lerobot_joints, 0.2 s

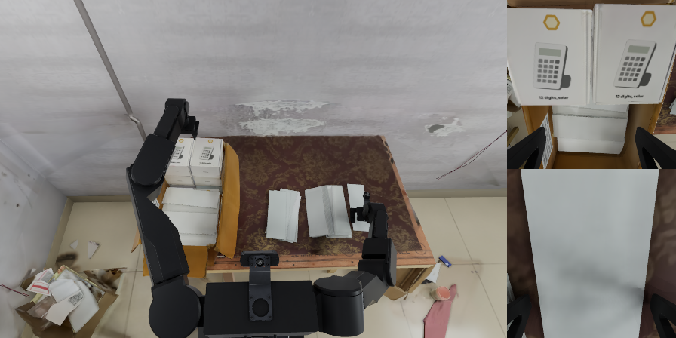R joints -28 38 7 -42 -33 18 67, 451 -532 15, 15 -1 -99, -9 -100 0, 100. L joints 101 -20 -112 34 111 9 -89, 645 275 403, 0 0 -100, -3 -100 0, 74. Camera -105 36 1309, 55 -3 -83, -2 -100 2
{"right_j1.pos": -28.2, "right_j2.pos": 38.4, "right_j3.pos": 6.7, "right_j4.pos": -42.3, "right_j5.pos": -33.2, "right_j6.pos": 18.0, "right_j7.pos": 66.8, "right_grip.pos": 100, "left_j1.pos": 101.3, "left_j2.pos": -20.1, "left_j3.pos": -111.5, "left_j4.pos": 33.9, "left_j5.pos": 110.8, "left_j6.pos": 9.4, "left_j7.pos": -89.2, "left_grip.pos": 74}

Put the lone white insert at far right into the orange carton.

{"right_j1.pos": -28.9, "right_j2.pos": 37.9, "right_j3.pos": 7.1, "right_j4.pos": -40.2, "right_j5.pos": -32.6, "right_j6.pos": 18.8, "right_j7.pos": 65.9, "right_grip.pos": 99, "left_j1.pos": 101.3, "left_j2.pos": -20.1, "left_j3.pos": -111.5, "left_j4.pos": 33.9, "left_j5.pos": 110.8, "left_j6.pos": 9.4, "left_j7.pos": -89.2, "left_grip.pos": 75}
